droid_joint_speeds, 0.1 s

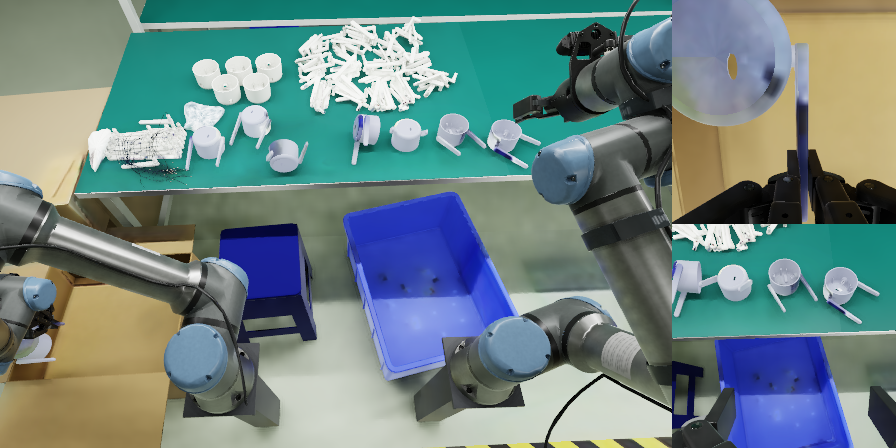R joints -72 -53 -111 -76 81 15, 378 -369 439, 52 0 -85, 0 -100 0, 88. L joints -7 -136 -108 -26 90 -8, 196 861 -156, 0 0 -100, 100 1 0, 7. Camera -192 38 1005, 52 -1 -86, -3 -100 -1

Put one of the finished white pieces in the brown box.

[0.00, 0.00, 0.00, 0.00, 0.00, 0.00, 0.00, 0.00, 0.00, 0.01, -0.03, 0.00, -0.02, 1.00]
